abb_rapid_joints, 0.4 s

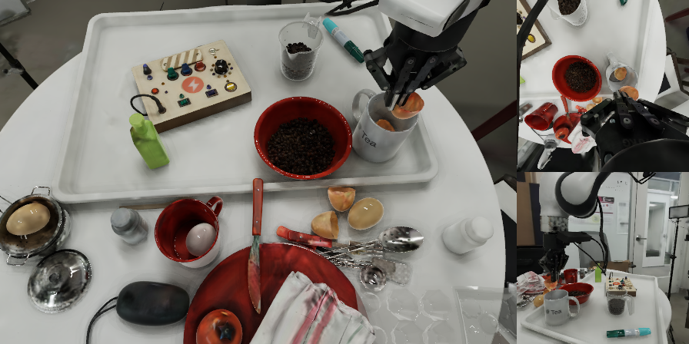R joints 1 47 14 -94 -19 143 23, 680 163 150, 7 1 -100, -1 100 1, 5. Camera 994 -33 546, -45 0 -89, 1 100 0
MoveAbsJ [0.7,47.0,14.2,-93.8,-18.7,142.5,23.5], vmax, fine, tool0;
g_MoveTo 4.9;

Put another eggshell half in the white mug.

MoveAbsJ [1.9,44.3,13.7,-97.9,-19.7,143.7,26.1], vmax, fine, tool0;
g_MoveTo 0.0;
